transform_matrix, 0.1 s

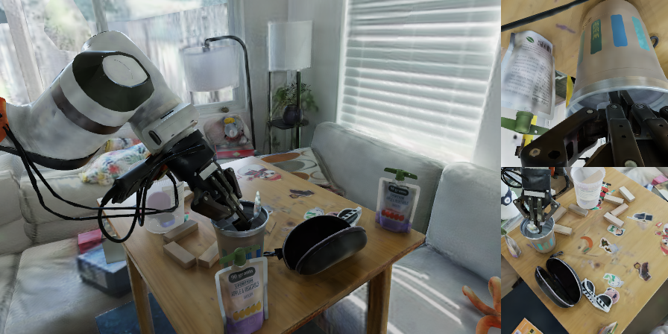R 440 -112 108, 28 -53 -80, 87 49 -2, 7. Camera 128 -458 398, 64 66 -38, 71 -70 -3
matrix: -0.396 0.874 0.282 0.440 0.694 0.485 -0.532 -0.112 -0.602 -0.015 -0.798 0.108; gripper: 0.007

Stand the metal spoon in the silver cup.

matrix: -0.368 0.886 0.283 0.445 0.699 0.464 -0.545 -0.119 -0.614 -0.003 -0.789 0.112; gripper: 0.032
